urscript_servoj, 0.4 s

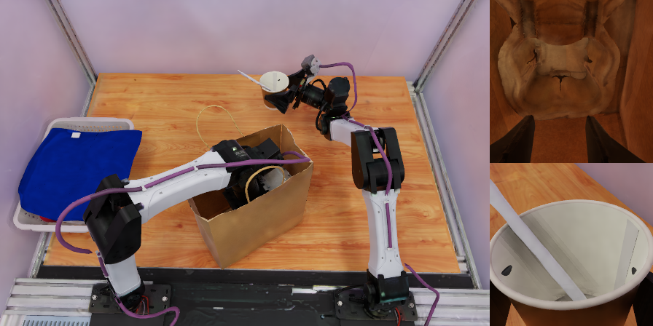R joints 10 143 100 53 -54 14, 587 -58 146, 43 90 10, 90 -42 -10, 79. L joints -54 102 86 -64 2 4, 195 32 119, 6 -17 -98, -85 -53 3, 35. Camera -162 11 959, 51 2 -86, 2 -100 0
servoj([0.1745, 2.4997, 1.7371, 0.9303, -0.9383, 0.2409]) # right
rq_move(20) # right
servoj([-0.9398, 1.7805, 1.4998, -1.1152, 0.0402, 0.0745]) # left
rq_move(151) # left

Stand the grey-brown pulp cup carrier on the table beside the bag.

rq_move(23) # right
servoj([-0.9433, 1.7988, 1.4272, -1.0883, 0.0303, 0.0715]) # left
rq_move(149) # left
